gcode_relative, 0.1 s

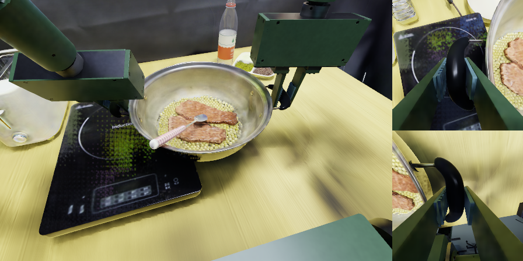R 400 -263 147, -6 3 -100, -24 -97 -1, 22. L 477 67 141, 48 -13 -87, -24 -97 1, 23. Base. Head -14 47. Camera 144 -17 389, 66 -16 -74, -25 -97 -1

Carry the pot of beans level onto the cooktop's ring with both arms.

T1 G91 G1 X18.1 Y16.1 Z0.0 A0.0 B0.2 C3.7 S0.0
T2 G91 G1 X-3.7 Y19.0 Z-0.4 A0.0 B-0.3 C3.7 S0.0
